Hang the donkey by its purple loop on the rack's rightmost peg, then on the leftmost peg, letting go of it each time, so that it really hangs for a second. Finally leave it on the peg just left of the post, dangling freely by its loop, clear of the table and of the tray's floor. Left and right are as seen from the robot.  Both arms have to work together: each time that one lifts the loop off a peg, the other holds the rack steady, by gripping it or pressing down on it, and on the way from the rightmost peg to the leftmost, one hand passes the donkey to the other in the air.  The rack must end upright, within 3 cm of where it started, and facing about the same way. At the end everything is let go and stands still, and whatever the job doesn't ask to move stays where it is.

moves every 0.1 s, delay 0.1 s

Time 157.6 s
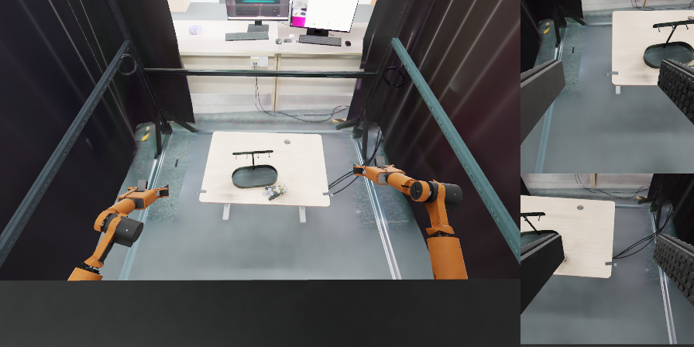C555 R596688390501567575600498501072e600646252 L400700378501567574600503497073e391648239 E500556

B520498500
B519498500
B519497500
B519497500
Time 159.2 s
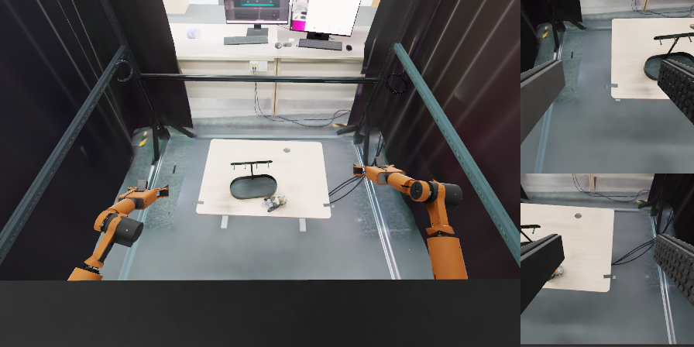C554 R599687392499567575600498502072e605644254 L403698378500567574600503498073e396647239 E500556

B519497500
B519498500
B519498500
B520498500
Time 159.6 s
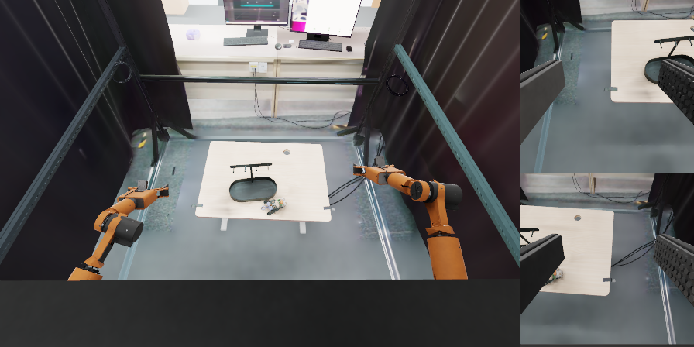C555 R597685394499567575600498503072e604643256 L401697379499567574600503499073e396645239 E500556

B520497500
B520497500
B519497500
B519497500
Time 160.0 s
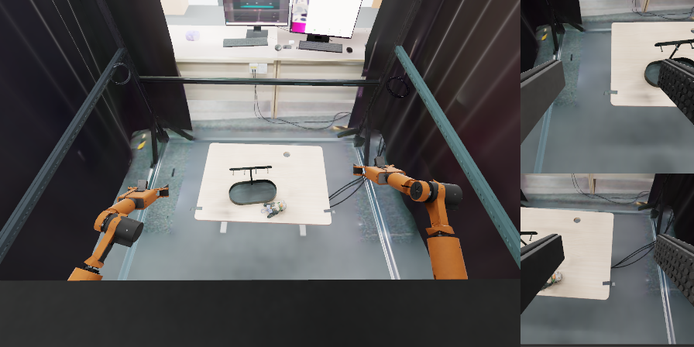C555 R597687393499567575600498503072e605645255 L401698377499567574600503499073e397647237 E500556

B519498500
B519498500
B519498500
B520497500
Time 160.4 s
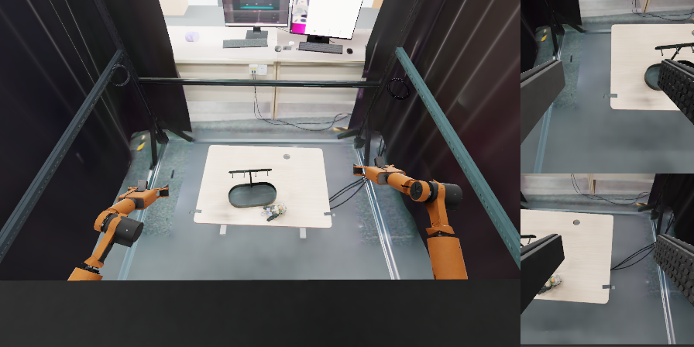C555 R601687391500567575600498502072e607645253 L405699377500567574600503498073e399648238 E500556

B520497500
B520497500
B519497500
B519497500
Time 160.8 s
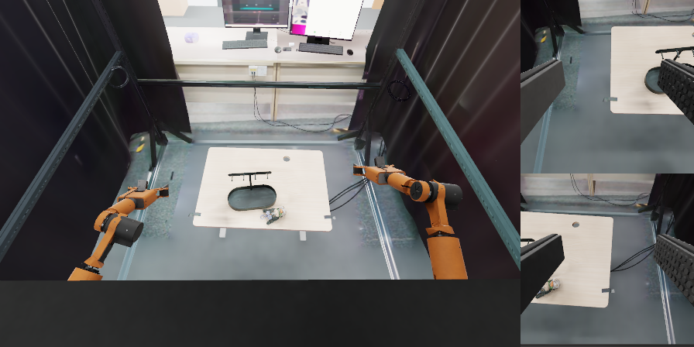C555 R600689394499567575600498502072e606647256 L404700379499567574600503498073e398649240 E500556

B519497500
B519497500
B519498500
B519498500
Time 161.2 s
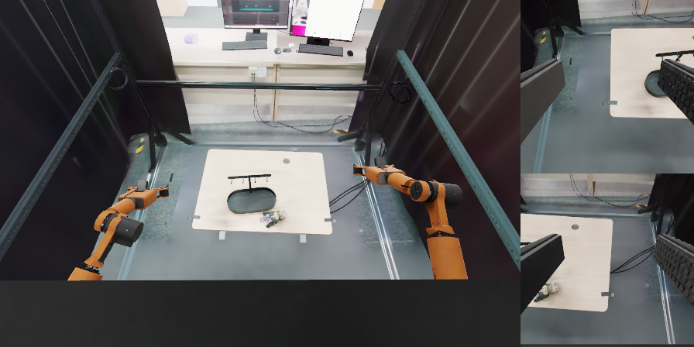C554 R599684395499567575600498502072e606642257 L403696381499567574600503498073e397644241 E500556

B519498500
B520497500
B520497500
B520497500
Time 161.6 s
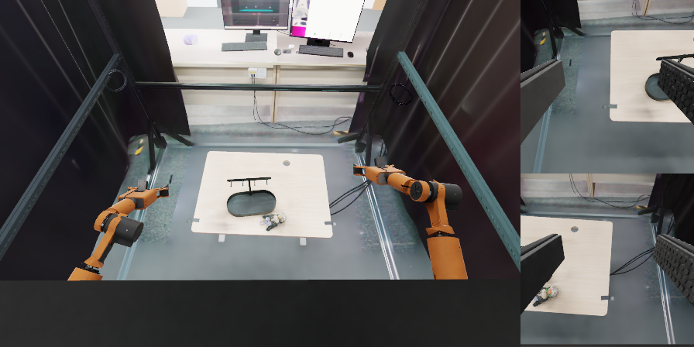C555 R593690391499567575600498502072e599647253 L397701377500567574600503498073e391650237 E500556

B520497500
B519497500
B519498500
B519498500
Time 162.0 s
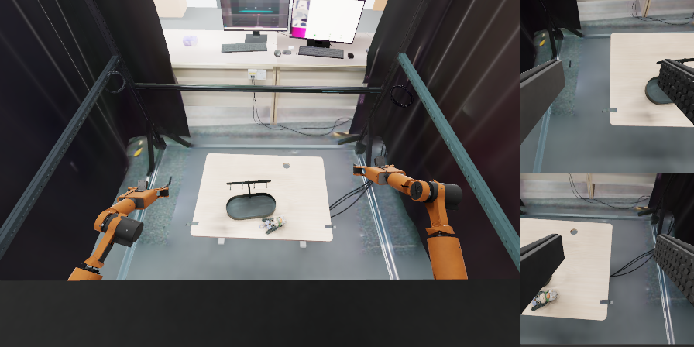C555 R597687393500567575600498502072e603644255 L401698379500567574600503498073e394647240 E500556

B519498500
B519497500
B519497500
B519497500
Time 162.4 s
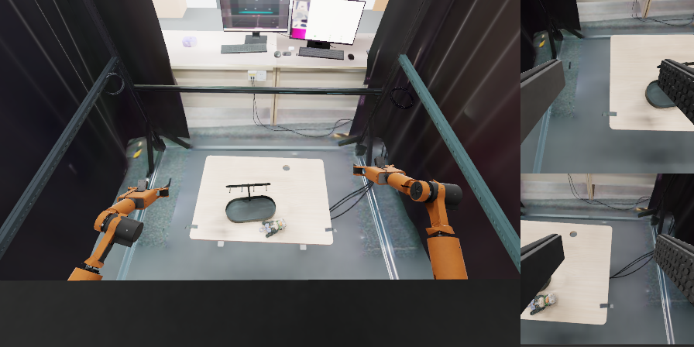C555 R597686389501567575600498500072e600644251 L401698379501567574600503496073e392647240 E500556

B520497500
B520497500
B520497500
B520498500
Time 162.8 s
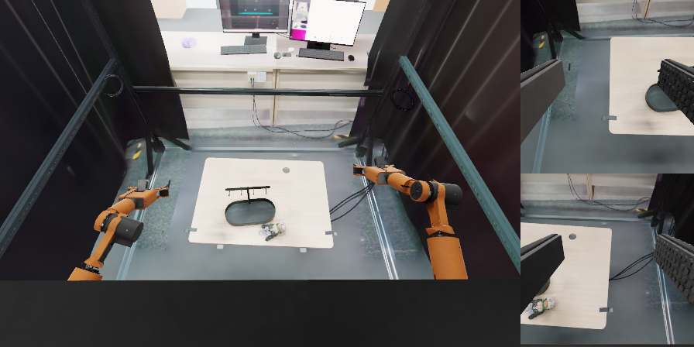C555 R599686392500567575600498502072e605644254 L403698378500567574600503498073e396646238 E500556

B519498500
B519498500
B519497500
B519497500
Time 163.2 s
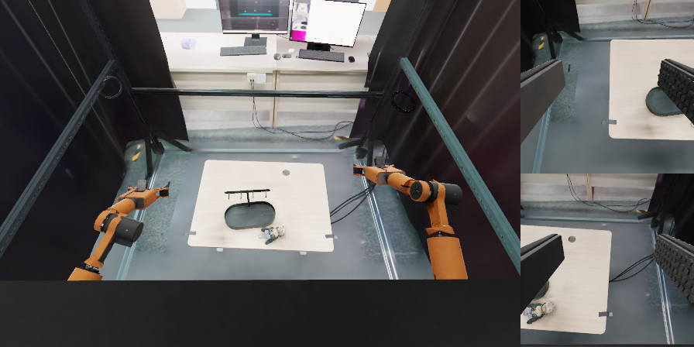C555 R595688391499567575600498502072e601646253 L399700377499567574600503498073e393648237 E500556

B519497500
B519497500
B519497500
B519498500
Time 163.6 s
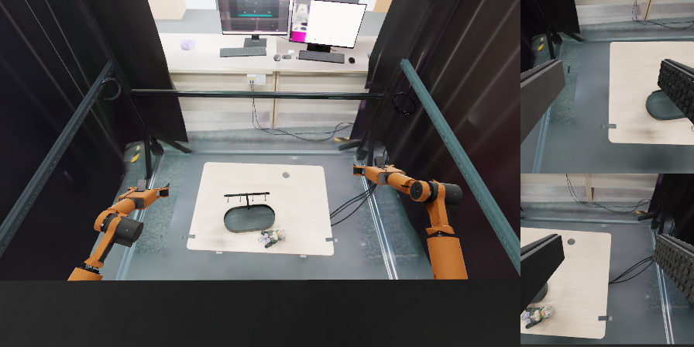C554 R598689395500567575600498502072e604647257 L402700381500567574600503498073e395649242 E500556

B520498500
B520498500
B520497500
B520497500
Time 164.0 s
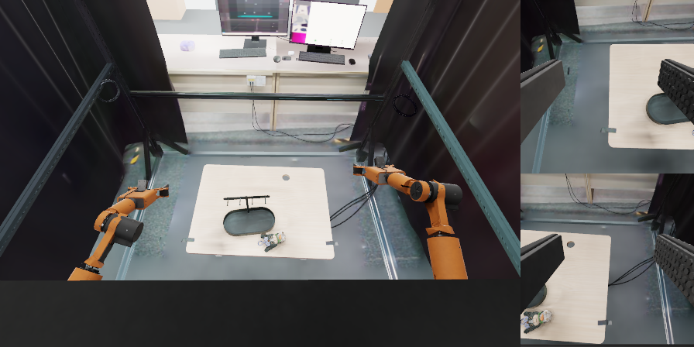C554 R600685395499567575600498503072e608643257 L404696379499567574600503499073e400645239 E500556

B519497500
B519497500
B519497500
B519497500
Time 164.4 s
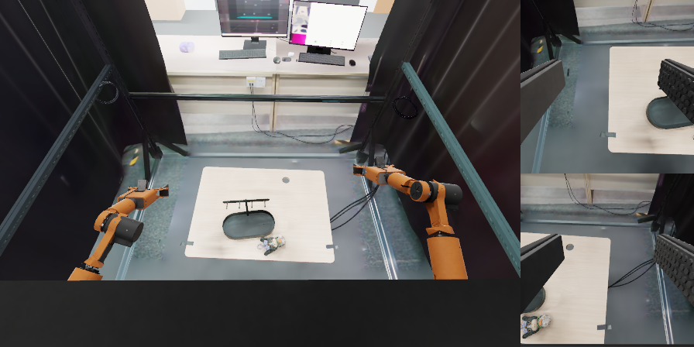C555 R596688391500567575600498502072e602646253 L400699377500567574600503498073e394648237 E500556

B519498500
B519498500
B519498500
B520497500
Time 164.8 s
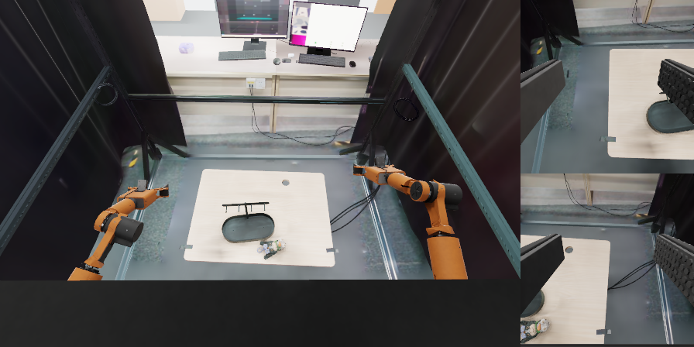C555 R598688399499567575600498503072e605646261 L402700383499567574600503499073e397648244 E500556

B520497500
B520497500
B520497500
B519497500
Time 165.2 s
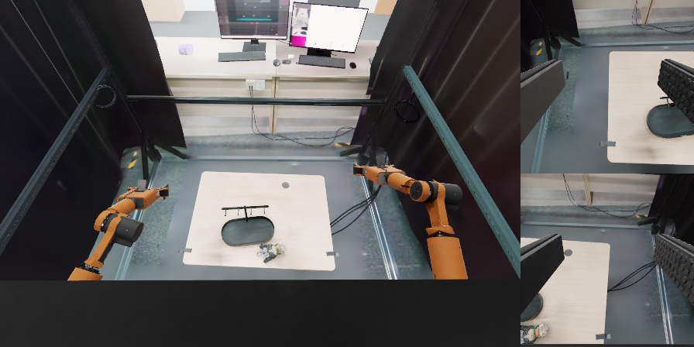C554 R597688393500567575600498501072e602646255 L401699381500567574600503497073e394648241 E500556

B514498500
B509498500
hold
hold
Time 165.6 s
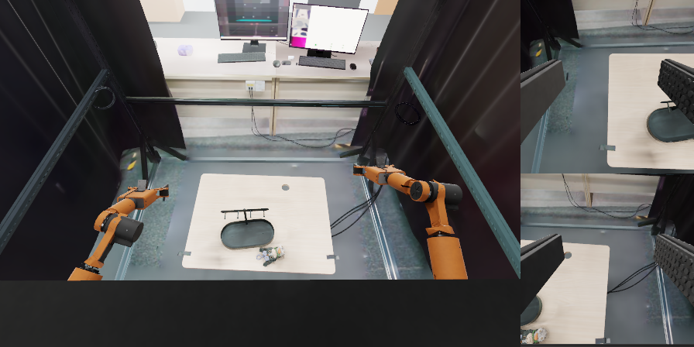C555 R598687392500567575600498502072e604644255 L402698379500567574600503498073e396647239 E500556

hold
hold
R497504501 L505505498499498497495
R494508501501499500500 L510511496498497494495
R491513502503498501500 L517518494497495490492
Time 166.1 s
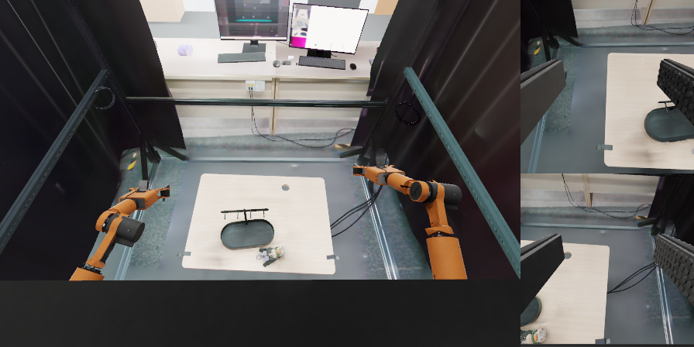C555 R597687393500566575600498502072e603645254 L404700378501568573600500499070e397647239 E500556

R489516502503497501500 L521523492496494487492
R492513501502498501500 L517518494497496490492
R492513502502498501500 L516519494497495491492
R490517502503497500500 L521524492496493489492
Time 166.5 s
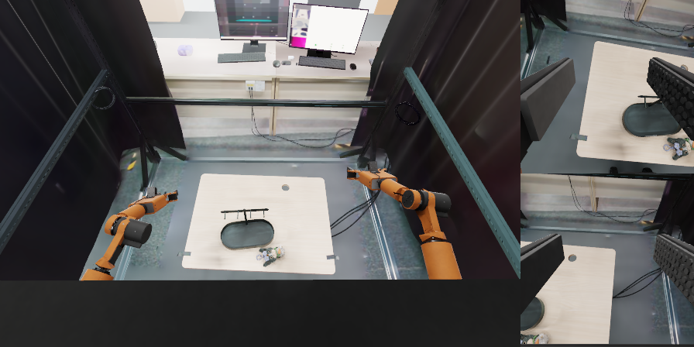C555 R593693394496563577600500505072e603645252 L411708375506571570599484507059e402647239 E500556

R491514501502498500500 L519520493496495490492
R491515501502498501500 L518520493496495490492
R490518502503498501500 L520524492496493489492
R491516501502498501500 L518521492496494491492
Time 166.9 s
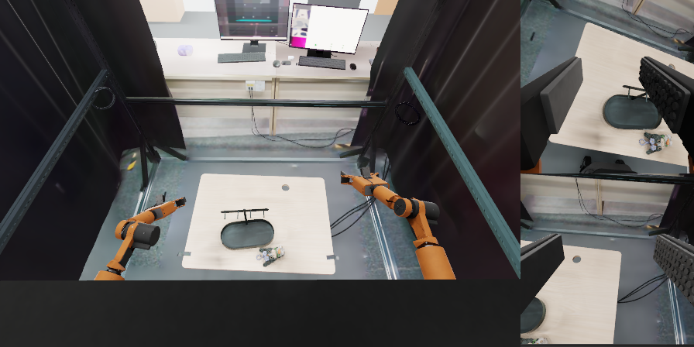C555 R589700394492560579600501509072e604645251 L419718371511574566594470518046e408647239 E500556

R491516502502498501500 L518522492495494490492e502500503
R491518502503498501500 L520525492495494489495e499500504
R491517502502498501500 L517522493496495491500
R492517502502498500500 L517522492495494491500
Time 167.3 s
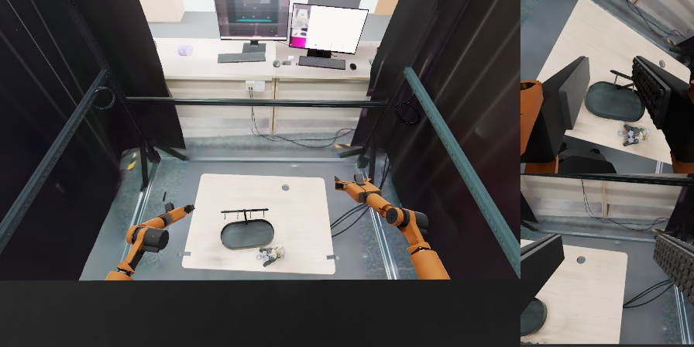C555 R585708394489558581599502512072e606645252 L427729368517577562586458529036e412647240 E500556

R492519502503497500500 L520525492494493490500
R493516503503498501500 L518522493495494491500e500500507
R494518503502498501500 L518522493495494491500e497500508
R491520503503497501500 L518526492494494491500
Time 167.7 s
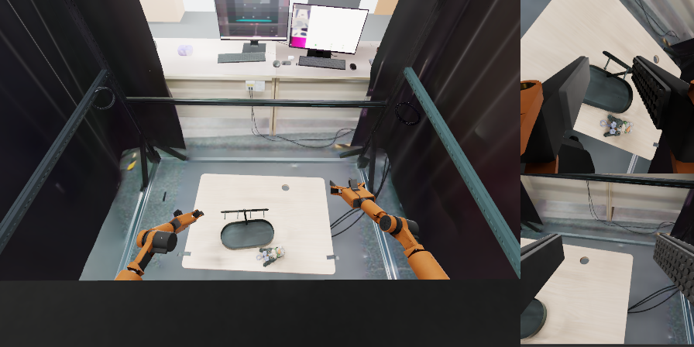C555 R581716395485554583599502516072e611644256 L435739365522579558576449541036e414647243 E500556

R491518501503497500500 L517522493495494491500
R492518502502498500500e511491523 L518522493494494491500
R492522503502498500500 L518526492493493491500
R492518503503497499500 L516521494495493492500
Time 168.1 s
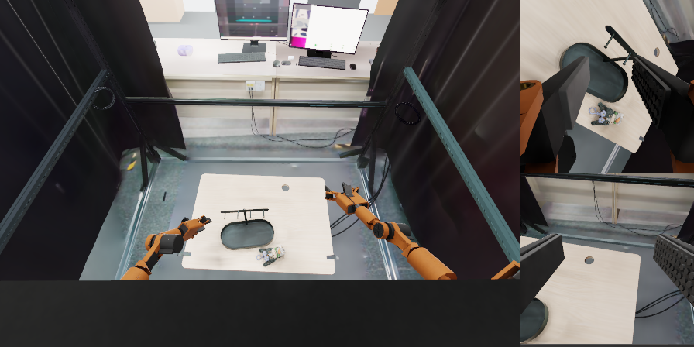C555 R578726395482552584598503519072e616640265 L442749361528580553564444552036e415646248 E500556

R494519503503498500500 L516521494494493492500e495498516
R490522503503497501500 L518526493492493491500e492497523
R490518503503497499500 L514522494494495493500
R489519502503497499500 L515521495494493492500
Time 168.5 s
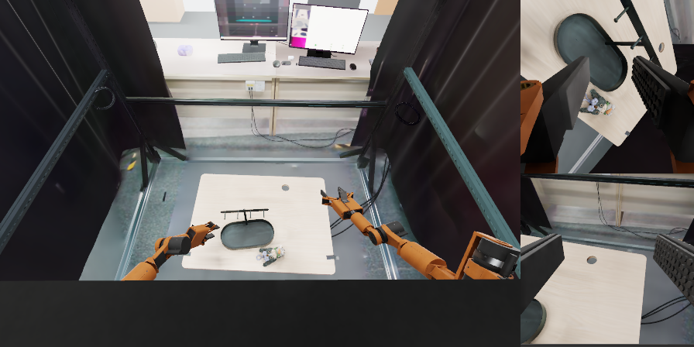C555 R575735396480548585598504521072e610638276 L450760357533582548550442564036e416645255 E500556

R487525502503496500500 L518525494492492491500
R489521500502496498500 L514521494493494493500
R491523500 L515524494493493493500
R494517501502499501500 L510516496496496495500
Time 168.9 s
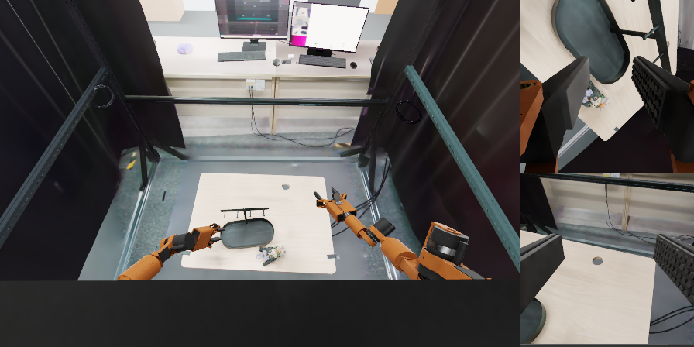C555 R570742394475545586596503527072e592641279 L456768353537582544536444575036e417647259 E500556

R494519501501498500500 L511517497495496495500e497524498
R496515502502498500500 L508514496496496496500
R499512502e495516504 L505511497498498498500
R494520500500499500500e487517506 L511520494493495495500
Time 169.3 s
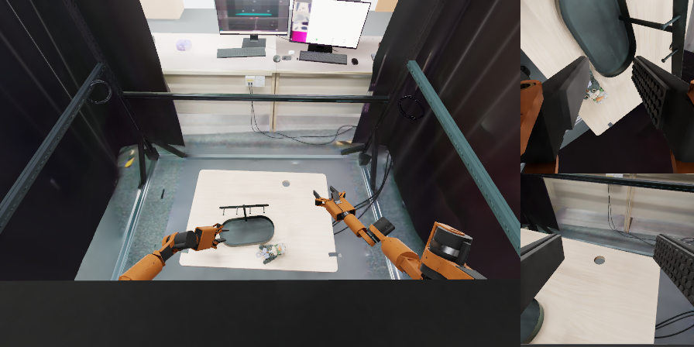C554 R569737400474542587596502528072e591638284 L459762357540582541527446580036e417645264 E500556

R495517501502498501500 L509515496495496496500
R493520501502498501500 L511518496494495495500e498526498
R496518501502499500500 L509514498495496496500e495525497
R498512501 L505509498498498498500
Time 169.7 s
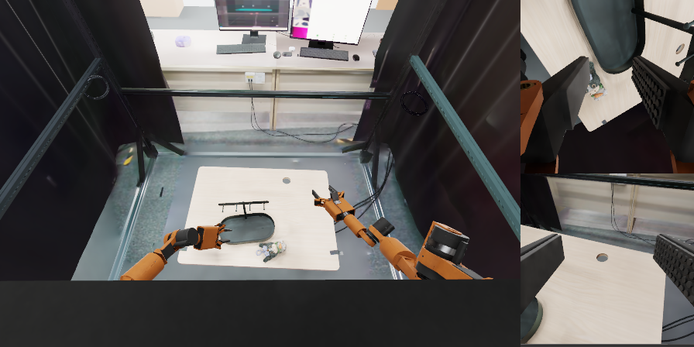C555 R564738397471540587595502530072e588640281 L463762350544583536517454587036e416646259 E500556

R495519499500499500500e496517504 L509518495494495495500
R495517501502498501500e496519505 L508513497495496496500
R494520501502498501500 L509516497494495496500
R496518501502499501500 L508513498496496496500e494525497
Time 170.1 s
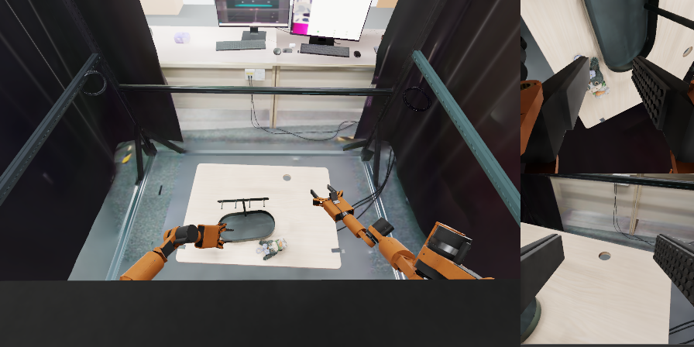C555 R561737398470538587595503532072e586640282 L465760352546582533511458590036e415647261 E500556

R498513502 L506510498497498497500e490522496
R495520500500499500500 L509517495494496496500
R495517501502498500500e502523500 L507513497495496497500
R494521501502498500500 L509515497494496496500
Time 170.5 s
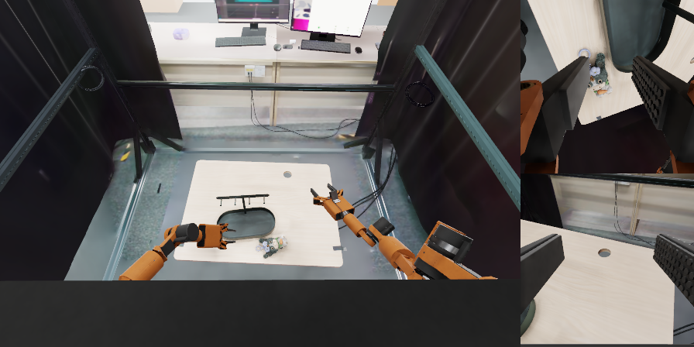C554 R561728402468537587594502533072e587633286 L469750353549582531502464593036e416640262 E500556

R496518501502499501500 L507512498495497497500e493525500
R497514501503499501500 L505509499496497498500e491524498
R495521500500498500500 L507516497494495496500
R496518501501498501500 L506513497495496497500
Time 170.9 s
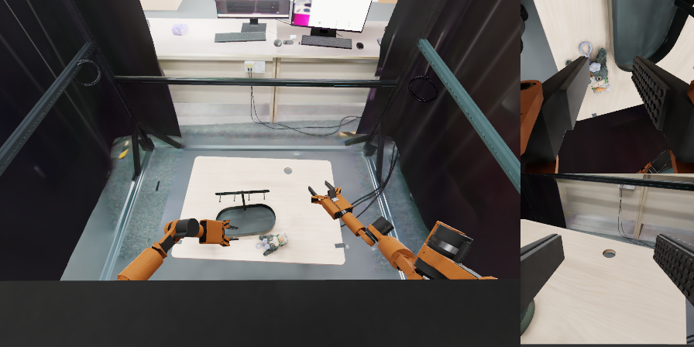C555 R563732397466534588593502536072e591639281 L476751347551581527495471596036e419647257 E500556

R495520501501499500500 L508513499494496497500
R496517501502499500500 L506511499495497497500e493524501
R499515501503499501500 L505509499496497497500e489525499
R495523500501499500500 L507515497493495496500
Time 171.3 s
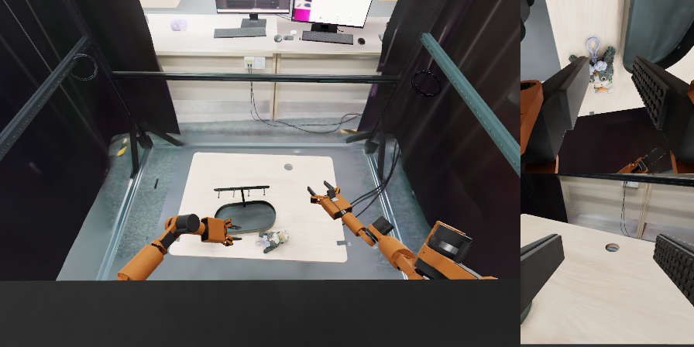C555 R558730399464532588593502537072e588639283 L477746349554581524488480597036e416647260 E500556

R496519501501499500500 L505512498495497498500
R495521501501498500500 L507512498494496497500
R497518501502498501500 L506509498495496497500e493525501
R497517501503499501500 L505508499496497498500e490527501
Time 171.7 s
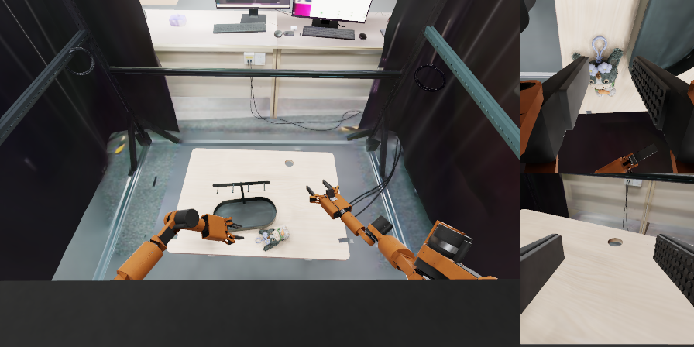C555 R556730394463531588592502538072e586641278 L478743344556580520482489598036e413648257 E500556

R494524500501499499500 L507514500493496497500
R496520501502498501500 L505511500495497498500
R496521501501499501500 L506511500495497498500
R496517501502499501500 L505509499496497498500e493523503
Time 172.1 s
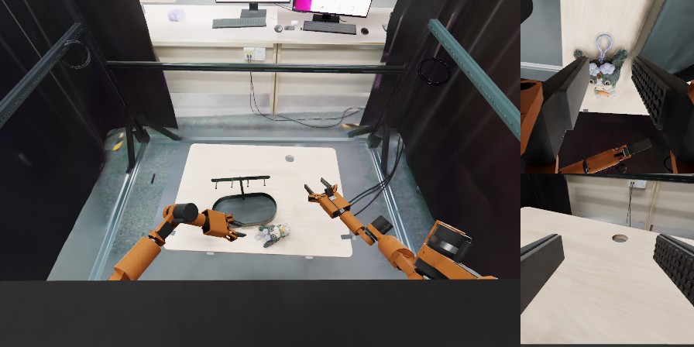C555 R557725395459528587591501542072e591637278 L484734342558580517474498597036e417645255 E500556

R496517501503498501500 L505509500496497498500e490523504
R496523500501499500500 L508514500496498498500
R497517501501499500500 L506510501
R497516502502498501500 L505510501
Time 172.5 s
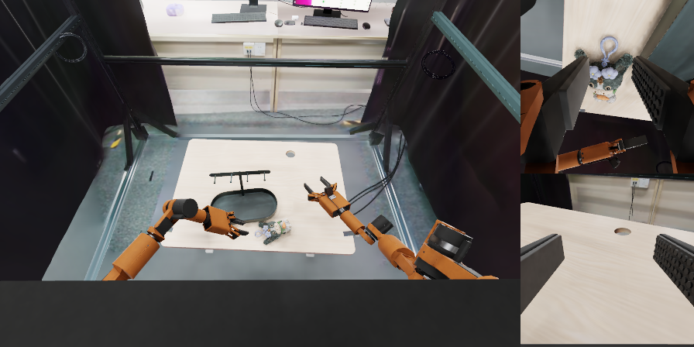C554 R553724401458526587590501543072e588638285 L484730348560579515471505595036e413646263 E500556

R496518501 L507511501499499500500
R497518501502499501500 L507511501498499499500e493524505
R497515500 L506510501e489520506
R498510500 L502507501
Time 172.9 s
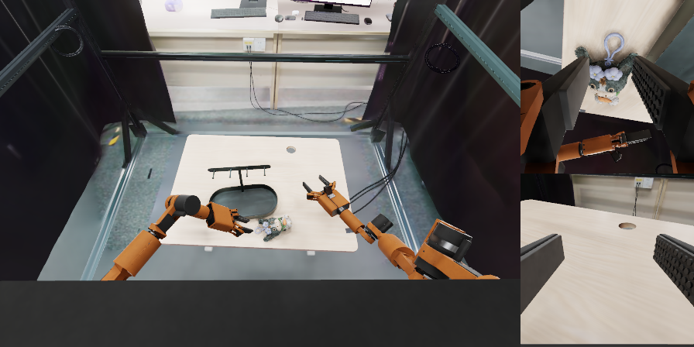C554 R554721400457523587590501544072e590638283 L490724346561579513471507595036e415645263 E500556

R500508500501499500500e495507504 L501505501
R499508501 L503504500
R498507501 L502505500
R499506500 L502504501e491507504
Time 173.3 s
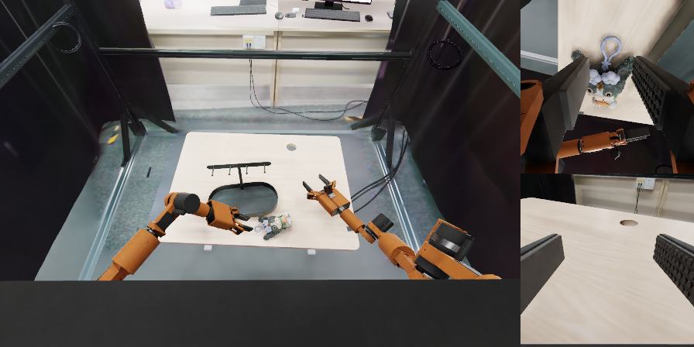C555 R551721399456522587589500545072e587638282 L488723346561579513471507595036e410646264 E500556

R498506500 L502503501e490507505
R499507500 L500505501
R498506501501499500500e506509500 L502504501
R498504500 L502502500
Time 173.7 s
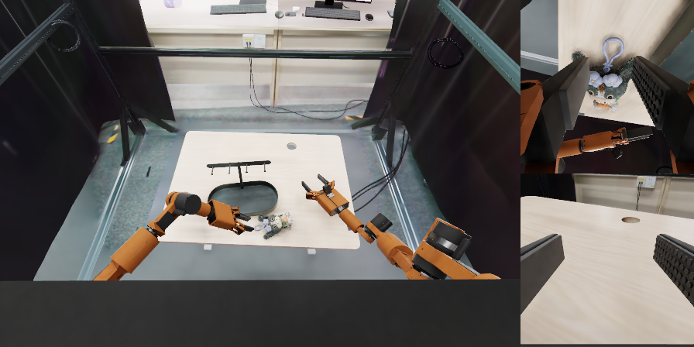C555 R548720399456522587589500545072e585637282 L487721346561578513471507595036e407645264 E500556

R501503500 L500503500
Le495500502
Le495499502
hold
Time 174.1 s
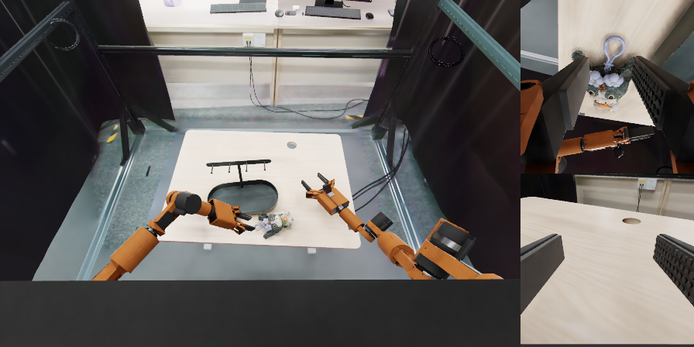C554 R552717402455521587589500546072e589635285 L491718348561579513471507595036e411643267 E500556

hold
hold
L502505502499500500500
L505510504498501500500
L508515505498502500500
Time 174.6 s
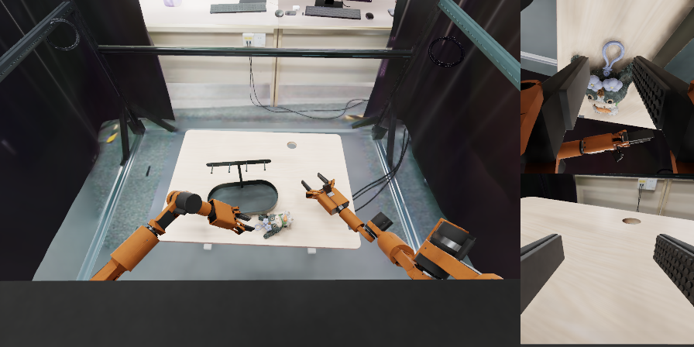C554 R552717402455521587589500546072e589635285 L492721348560579511471509595036e411642269 E500556

L510515505
L508514503499502500500
L505507502e497495513
L504505503e495497509
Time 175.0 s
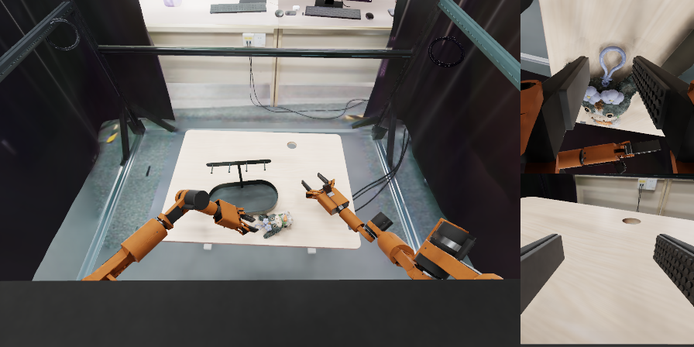C554 R552717402455521587589500546072e589635285 L495726349561579508474510596036e414640274 E500556

L504507502
L505507501
L504505500
L504504500
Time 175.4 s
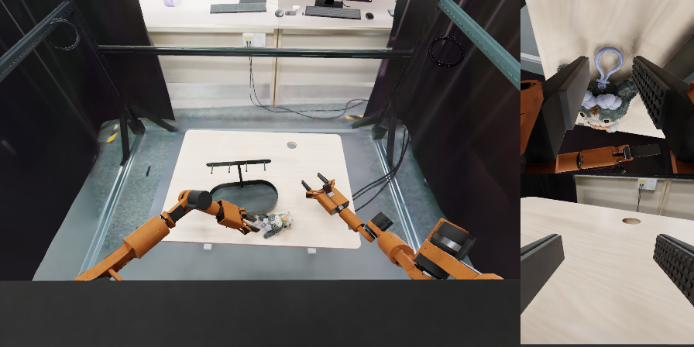C554 R552717402455521587589500546072e589635285 L496728350561579509473510596036e414639277 E500556

L503504501
L502504501e495498507
L503505500e494497508
L502504500
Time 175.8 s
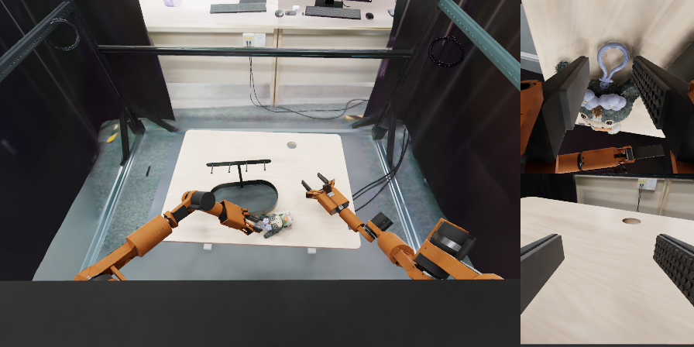C554 R552717402455521587589500546072e589635285 L499729350561579508474510596036e414638278 E500556

hold
hold
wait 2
L501501501
L503501502
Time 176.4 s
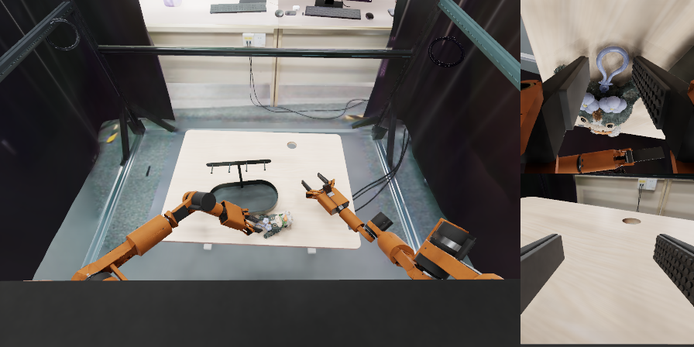C554 R552717402455521587589500546072e589635285 L499730350561579508474510596036e414638279 E500556

L503501501500500500495
L500501501500500500495
L500501500500500500492
L500501500500500500492
